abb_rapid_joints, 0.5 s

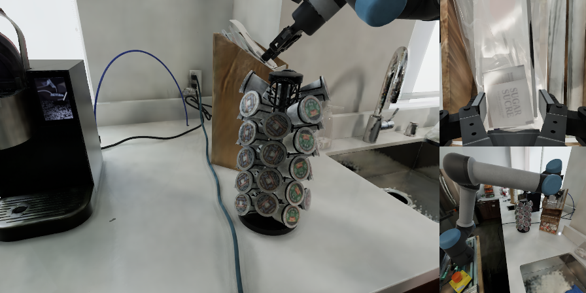R joints -204 -63 76 -132 -57 -44, 805 -65 350, 60 33 -73, 48 -87 0, 51. Camera 260 474 411, 75 -52 -42, -56 -83 3
MoveAbsJ [-204.0,-63.1,76.3,-132.4,-57.0,-44.1], vmax, fine, tool0;
g_MoveTo 51.2;

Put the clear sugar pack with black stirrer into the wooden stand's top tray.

MoveAbsJ [-203.9,-62.7,76.9,-133.3,-57.1,-43.9], vmax, fine, tool0;
g_MoveTo 29.7;
